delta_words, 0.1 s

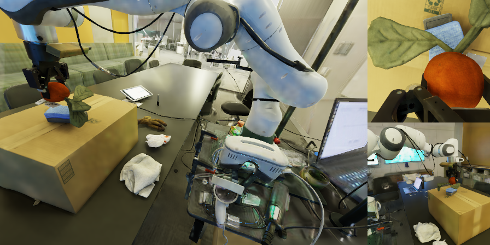R -435 251 497, -3 100 0, -4 0 -100, 65. Camera 625, 8 52 85, 99 -15 0

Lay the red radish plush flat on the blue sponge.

R down 5 near 1 tipaway 0 close 40
